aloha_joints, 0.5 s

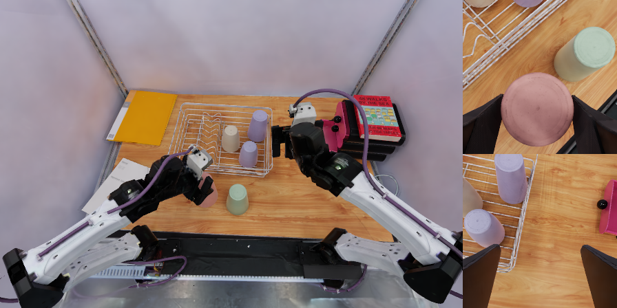R joints 41 63 61 -30 33 14, 297 -161 269, 89 7 -44, 11 -99 8, 85. L joints -45 46 40 -31 2 1, 185 115 186, 54 -60 -59, -73 -68 2, 68. Camera -115 11 862, 52 2 -86, 2 -100 -1
[-0.779, 0.810, 0.703, -0.537, 0.040, 0.017, 0.79, 0.720, 1.101, 1.057, -0.520, 0.569, 0.243, 1.00]

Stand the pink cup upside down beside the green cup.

[-0.804, 0.824, 0.454, -0.231, 0.021, 0.022, 0.52, 0.720, 1.101, 1.057, -0.520, 0.569, 0.243, 1.00]
